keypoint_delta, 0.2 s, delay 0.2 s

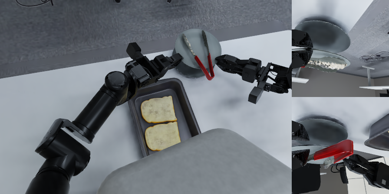R 306 783 429, -76 39 52, -28 -92 28, 18. L 149 776 435, 70 47 53, 38 -88 28, 3. Camera 873, 0 95 32, 100 0 0

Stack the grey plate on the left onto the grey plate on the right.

R497501503495484505505517494 L500500500498504499502496501
